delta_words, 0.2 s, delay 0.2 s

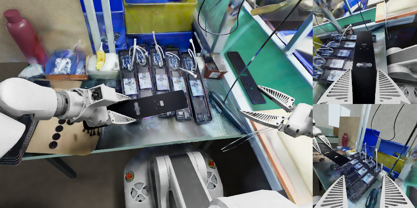R 357 484 360, -68 31 67, 63 -23 74, 102. L -57 545 344, 59 70 41, 28 30 -91, 68. Camera 706, 6 82 56, 100 -7 0

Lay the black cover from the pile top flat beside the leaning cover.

R left 94 down 24 away 6 ccw 16 tipright 8 open 2 L right 110 up 8 away 23 tipaway 4 cw 10 tipleft 1 close 40
